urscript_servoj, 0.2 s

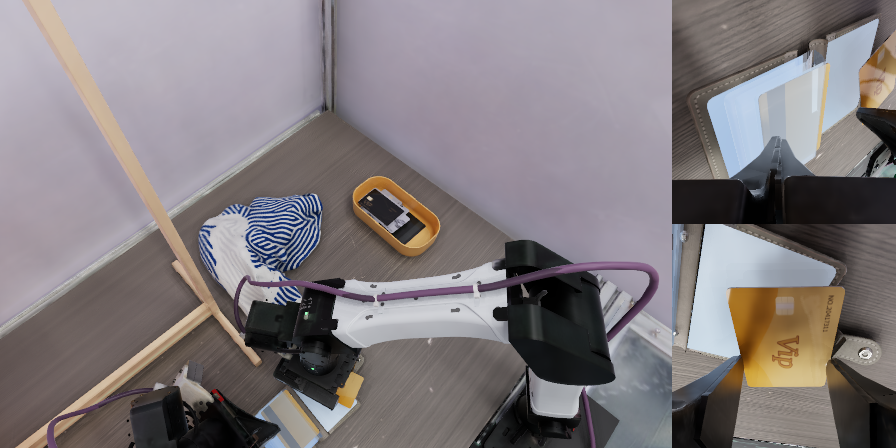R joints 34 109 75 -54 0 16, 259 -113 35, 4 3 -100, 32 -95 -2, 53. L joints -30 110 63 -14 33 -37, 287 9 31, 7 -67 -74, -7 -74 66, 0. Camera 148 6 759, 38 -39 -84, -71 -70 0
servoj([0.5984, 1.9028, 1.3157, -0.9346, 0.0016, 0.2773]) # right
rq_move(100) # right
servoj([-0.5274, 1.9256, 1.1064, -0.2492, 0.5674, -0.6404]) # left
rq_move(255) # left

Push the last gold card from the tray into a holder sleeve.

servoj([0.6280, 1.9130, 1.3397, -0.9228, 0.0317, 0.2979]) # right
rq_move(117) # right
servoj([-0.5340, 1.9288, 1.1019, -0.2646, 0.5381, -0.6429]) # left
rq_move(254) # left
